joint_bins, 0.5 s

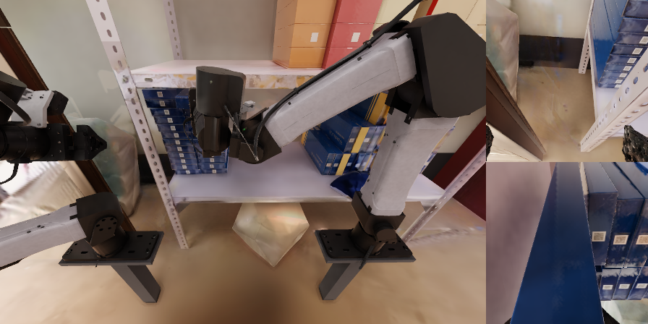R joints 83 97 61 44 66 87, 204 93 308, 96 28 6, 4 8 -100, 20. L joints -50 8 54 -90 -40 -35, 107 356 236, 85 0 -52, 2 -100 3, 93. Camera -236 -4 426, 82 -1 -57, -1 -100 0

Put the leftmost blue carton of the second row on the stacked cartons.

121 136 128 117 120 137 0 128 128 128 128 128 128 254
